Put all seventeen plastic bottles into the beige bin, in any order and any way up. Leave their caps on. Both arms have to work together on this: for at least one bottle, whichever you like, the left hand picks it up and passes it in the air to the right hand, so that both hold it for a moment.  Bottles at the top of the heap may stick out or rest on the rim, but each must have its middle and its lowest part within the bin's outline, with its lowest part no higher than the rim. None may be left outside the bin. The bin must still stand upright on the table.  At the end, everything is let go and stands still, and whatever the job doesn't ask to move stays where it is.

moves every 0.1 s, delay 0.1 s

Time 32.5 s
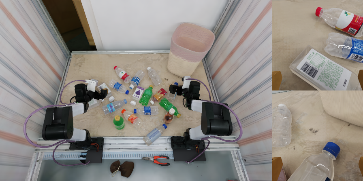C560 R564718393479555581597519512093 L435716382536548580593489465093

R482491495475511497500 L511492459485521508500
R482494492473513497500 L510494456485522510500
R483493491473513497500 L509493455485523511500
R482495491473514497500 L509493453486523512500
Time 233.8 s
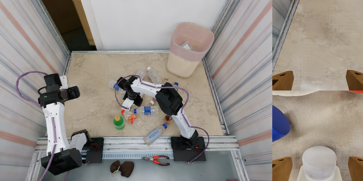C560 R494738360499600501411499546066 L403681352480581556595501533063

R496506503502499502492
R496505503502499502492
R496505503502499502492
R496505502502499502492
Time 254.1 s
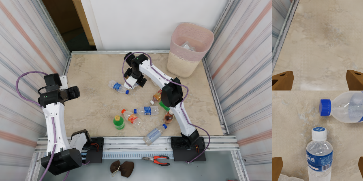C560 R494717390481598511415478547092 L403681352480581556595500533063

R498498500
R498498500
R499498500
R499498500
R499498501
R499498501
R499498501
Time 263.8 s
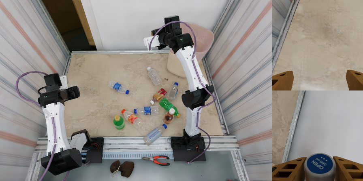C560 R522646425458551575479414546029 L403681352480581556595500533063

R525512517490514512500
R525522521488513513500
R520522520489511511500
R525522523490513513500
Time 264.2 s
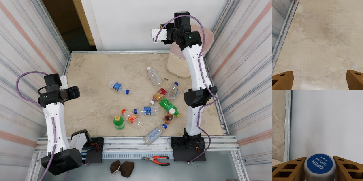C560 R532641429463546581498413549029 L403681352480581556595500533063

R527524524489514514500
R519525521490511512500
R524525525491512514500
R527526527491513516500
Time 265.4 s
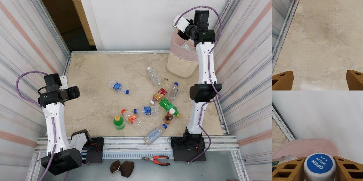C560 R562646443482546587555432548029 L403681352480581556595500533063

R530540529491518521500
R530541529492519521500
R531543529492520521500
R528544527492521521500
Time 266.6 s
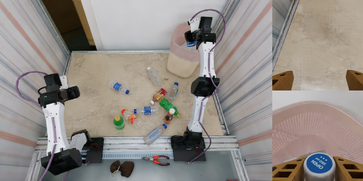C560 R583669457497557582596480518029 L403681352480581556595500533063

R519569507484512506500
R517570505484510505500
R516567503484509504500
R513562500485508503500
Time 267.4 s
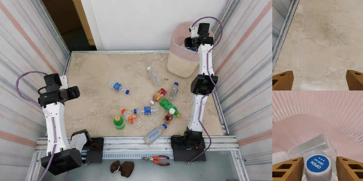C560 R588686459500567574599489510044 L403681352480581556595500533063

R506537497491504500500
R505522500495504499500
R504503503501504498500
R503475506508505497500
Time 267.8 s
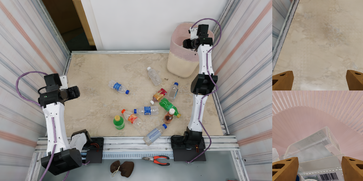C560 R588690458500570572599491509051 L403681352480581556595500533063

R501457506512506497500
R498439495513508498521
R496424486513509498521
R488424468509509499531
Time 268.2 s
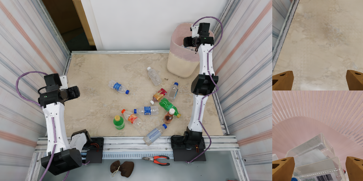C560 R590682459503564576599490504066 L403681352480581556595500533063

R483435453502509500521
R481454441495508501511
R483468438491508501500
R484481438488508501500
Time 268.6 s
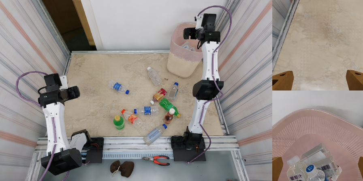C560 R584653446507555583599490498092 L403681352480581556595500533063

R484486439488508501500
R483484443491507502500
R482479446494506503500
R489489463495505502500
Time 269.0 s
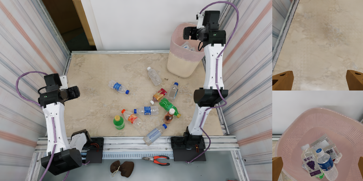C560 R578640429508556582600493495092 L403681352480581556595500533063

R496503479494504500500
R502513492493504499500
R503517497493504498500
R502516498493504498500
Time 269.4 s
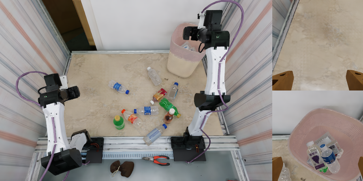C560 R575635422508556583600496493092 L403681352480581556595500533063

R502515499494503498500
R501514500494502499500
R501511502496501499500
R501509503
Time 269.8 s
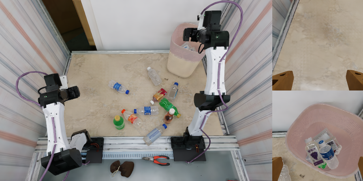C560 R576637420511559580599494491092 L403681352480581556595500533063

R500508505
R499507505
R499506504
R499501502
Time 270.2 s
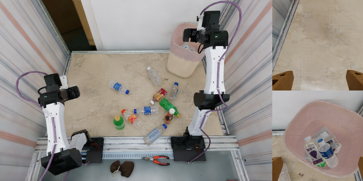C560 R576639421511561579599493491092 L403681352480581556595500533063

R500497499
R500496499
R499496499
R500496499
R500496499
R500496499
R500497499
R500496499
R500497499
R500497498
R500499493499498499500
R500502487497495498500
R501506477494492496500
R500510466492488494500
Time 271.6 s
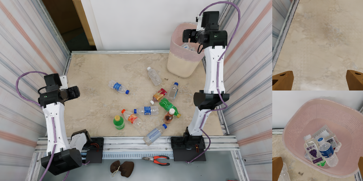C560 R576641421511562578599492492092 L403681352480581556595500533063

R499513457490484494500
R499517450488481493500
R496522444487477493500
R492529438486475494500
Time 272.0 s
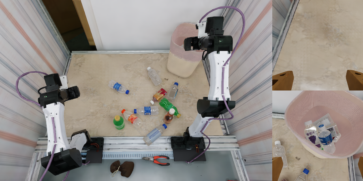C560 R576644408506568573599486506092 L403681352480581556595500533063

R489535432485472495500
R485537428486471497500
R482540425487469498500
R478543423488468500500
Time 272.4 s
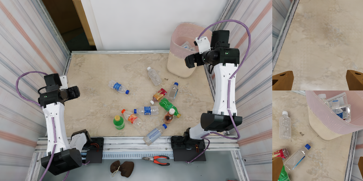C560 R575654387495577564594482530092 L403681352480581556595500533063

R475545423489468502500
R472546424490468504500
R469546426491469506500
R468546429493470508500
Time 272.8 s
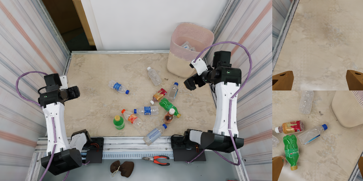C560 R570667363480583553582485555092 L403681352480581556595500533063

R467544433495472510500
R467542437496474511500
R467538444497476512500
R468535450497479512500
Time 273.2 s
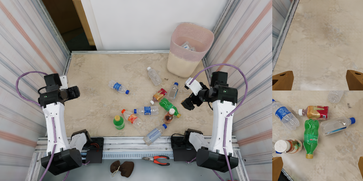C560 R563680344465583544567489573092 L403681352480581556595500533063

R471530457498482513500
R474525463497485512500
R477519470497488511500
R480512476497491510500
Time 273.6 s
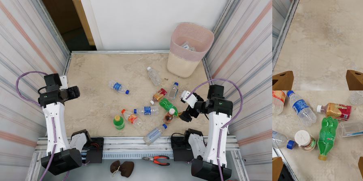C560 R557690332454579540555489583092 L403681352480581556595500533063

R485508482496494509500
R487505486495496508500
R489504487494497508500
R489504487494498508500
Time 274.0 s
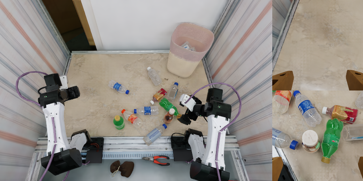C560 R556691331452578540552489585092 L403681352480581556595500533063

R489504487494498508500
R489505487493498508500
R491504489494498507500
R494501492496499505500
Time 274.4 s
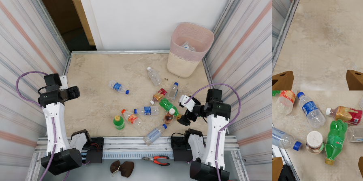C560 R555691329449577537551493586092 L403681352480581556595500533063

R497500495497500503500
R498501498
hold
hold
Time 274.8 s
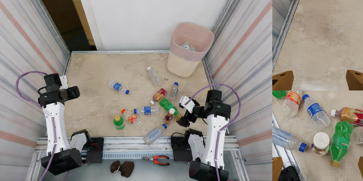C560 R553691327446576535551497586092 L403681352480581556595500533063

hold
hold
hold
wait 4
R500507511504500497495
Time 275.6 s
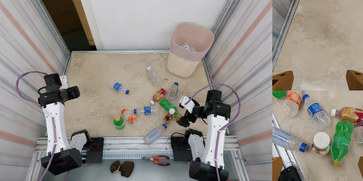C560 R553692327446576534551498586092 L403681352480581556595500533063

R500515522507501494495
R497518524507501494492
R497515524508504495492
R496511522508505496492
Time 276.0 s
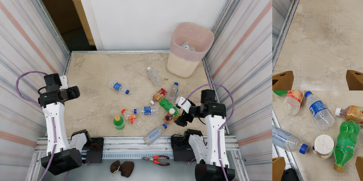C560 R550697328445577530548500588084 L403681352480581556595500533063

R495509520508505497492
R496507519507505498492
R496506519507505498492
R497506516506505498492
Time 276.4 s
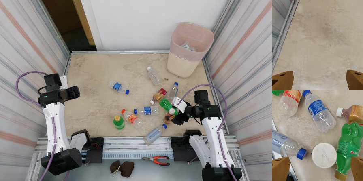C560 R547702330445578530548500588072 L403681352480581556595500533063

R496506511504504498492
R499502511505504498492
R502498512507503498492
R504495513508503498492
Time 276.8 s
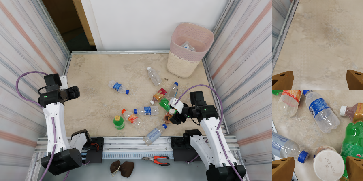C560 R545706330445579528550503587058 L403681352480581556595500533063

R504495512508502498492
R504495511508502498492
R504495511508502498492
R503496509506501498492
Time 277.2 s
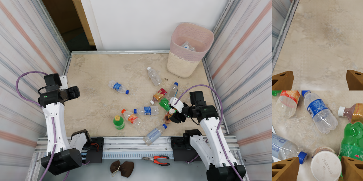C560 R545705331445578530550502587048 L403681352480581556595500533063

R502498507504501498492
R501498504502501499492
R501499502501501500492
R501499501501500500492
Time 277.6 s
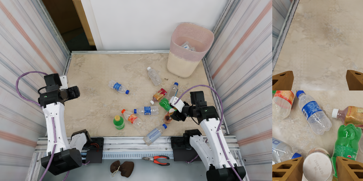C560 R546705333447577535551497586034 L403681352480581556595500533063

R500499500500500500492
R499499499500499500492
R499499499500499500492
R500499500500500500495
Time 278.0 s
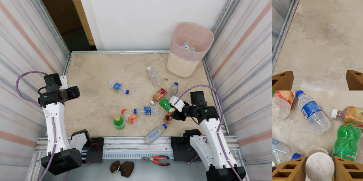C560 R546705333447577535551496586029 L403681352480581556595500533063

R500499500500500500495
R500499500500500500506
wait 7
R501491493496500500500
R501482485492500499500
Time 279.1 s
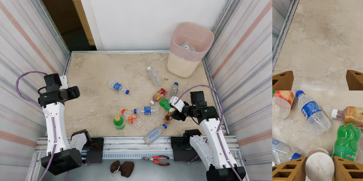C560 R546705333447577535551496586029 L403681352480581556595500533063

R504469485492501496500
R507464485493502492500
R511458487495505488500
R514453488498508484500
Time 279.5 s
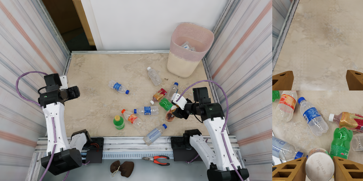C560 R546692333450579536552493585029 L403681352480581556595500533063

R518448498502511483500
R522447509506513483500
R526453525508515483500
R526458536510514482500
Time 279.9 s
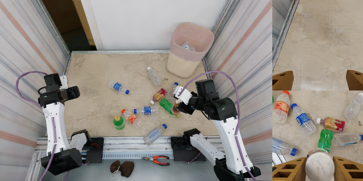C560 R549671335463579548555478580029 L403681352480581556595500533063

R526466544510512480500
R526470549511510479500
R523476547511508480500
R520478546513505482500
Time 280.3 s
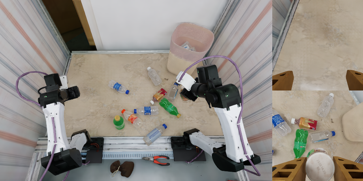C560 R555659349481578559558461571029 L403681352480581556595500533063

R517477546515504484500
R514478537514503489500
R512474539516502490500
R511473543517502489500
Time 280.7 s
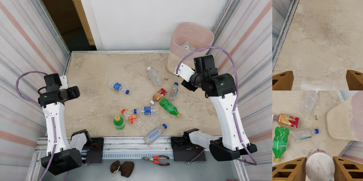C560 R559656360493576565554448566029 L403681352480581556595500533063

R511470549518502488500
R512462557522504488500
R515454562525505488500
R513454557523505489500
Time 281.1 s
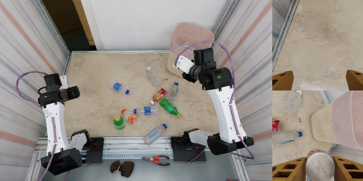C560 R562651373501567574549435558029 L403681352480581556595500533063

R510457550520504491500
R507469534514503494500
R506478521510502496500
R506484512508502497500
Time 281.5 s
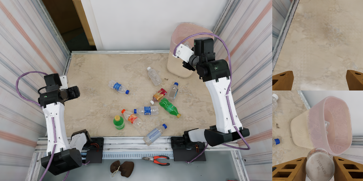C560 R564642386506556582545425548029 L403681352480581556595500533063

R505486509507502498500
R505487509507502498500
R505488509506502498500
R504490507505502499500
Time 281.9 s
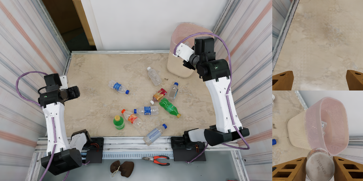C560 R564641387507554584544423546029 L403681352480581556595500533063

R502493505504502499500
R501496503
R500499502
R499501501
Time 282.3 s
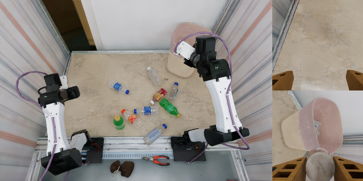C560 R566638388510550586544420541029 L403681352480581556595500533063

R498502500
R498503500
R499502500
R500502499
R500502499
R500502499
R500502499
R500502499
R502494508499500503500
R505487517499501506500
R507482528500502508500
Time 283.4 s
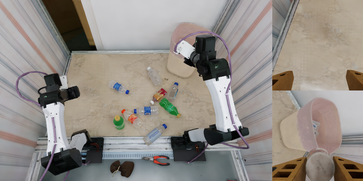C560 R566636390510549586545420540029 L403681352480581556595500533063

R509486531500503510500
R507491531500502511500
R508500532499503512500
R509505534498503513500
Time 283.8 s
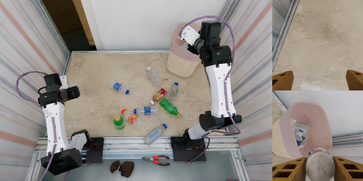C560 R571629403513545588552421533029 L403681352480581556595500533063

R509509536498503514500
R504509525498501511500
R503514523498501512500
R504515525499501513500
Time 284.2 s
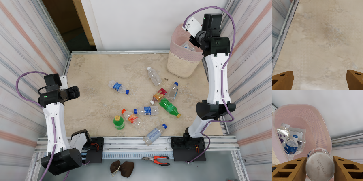C560 R575631415514546587561426530029 L403681352480581556595500533063

R508515534500503515500
R505511529500502512500
R504513530501501512500
R504513529502501513500
